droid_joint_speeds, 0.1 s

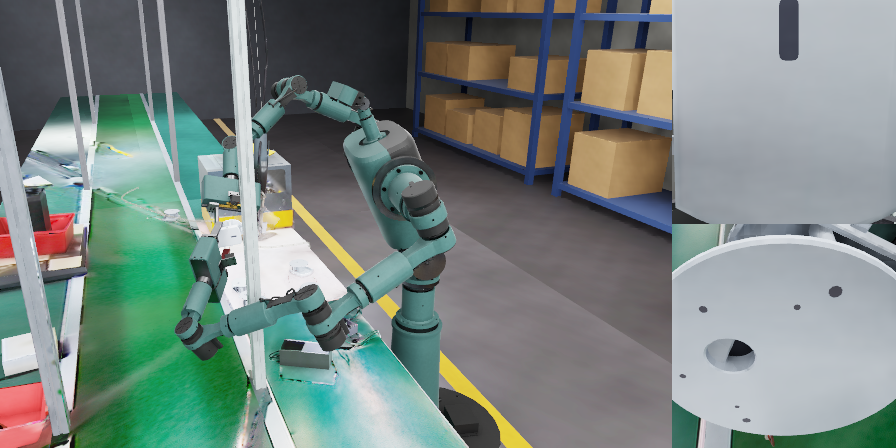R joints 48 106 113 61 51 42 -121, 603 130 325, 3 78 -63, 96 16 25, 65. L joints 2 71 3 -36 -16 -98 23, 627 164 310, -28 -88 39, -13 -36 -92, 86. Base. Head 6 63. Camera 554 1583 860, -14 -93 -34, -99 15 0

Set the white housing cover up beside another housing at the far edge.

[0.00, 0.00, 0.00, 0.00, 0.00, 0.00, 0.00, 0.72, 0.12, -0.17, 0.02, 0.33, 0.00, -0.51, 0.00, 0.00, 0.000, 0.000, -0.02, 0.00, 0.00]
